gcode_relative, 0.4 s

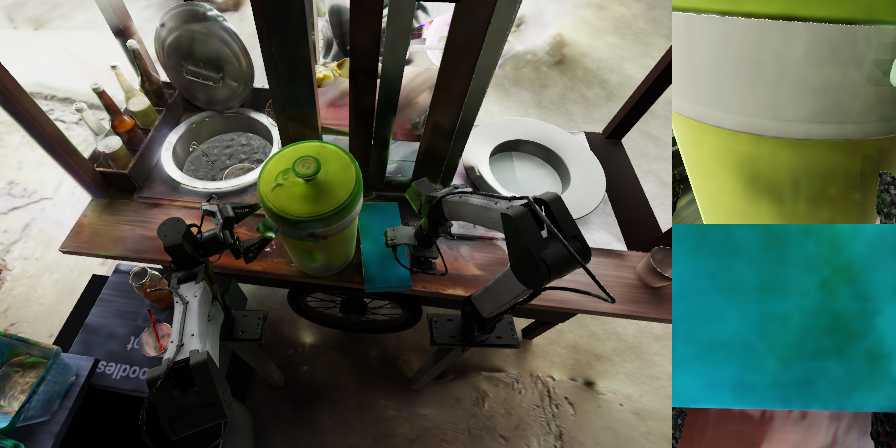R 192 -176 21, -5 20 -98, 100 6 -4, 90. L 182 196 203, 47 -88 0, -88 -47 1, 94. Camera -251 -3 855, 55 4 -83, 3 -100 -3

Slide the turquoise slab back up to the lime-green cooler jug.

T1 G91 G1 X0.1 Y-18.5 Z39.7 A0.3 B0.2 C0.1 S90.2
